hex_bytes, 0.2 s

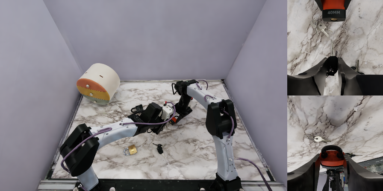R 166 759 470, -14 98 -17, 63 -4 -78, 43. L 71 726 399, 58 69 42, 62 -4 -78, 21. Camera 824, -3 75 66, 100 3 0

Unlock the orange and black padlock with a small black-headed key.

7FE80380C7FA809801FFF8057FB803800800800FFF
